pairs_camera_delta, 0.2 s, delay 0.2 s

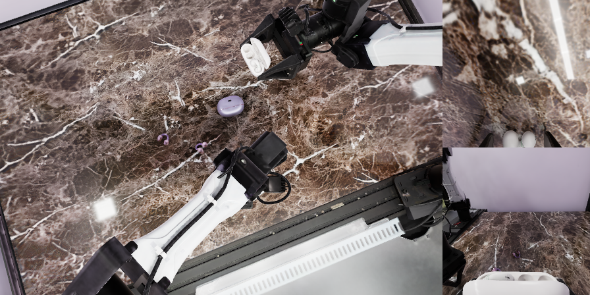R 64 -167 618, -90 44 -5, -44 -88 19, 69. L 29 89 745, -2 18 98, 1 98 -18, 45. Camera 766, 0 -18 -98

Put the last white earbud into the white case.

R: position x=+1 y=-2 z=+0 rotation rx=+0.1 ry=-0.3 rz=-0.4 grip=-4 | L: position x=-1 y=+3 z=+2 rotation rx=-0.6 ry=+0.1 rz=+0.2 grip=+1
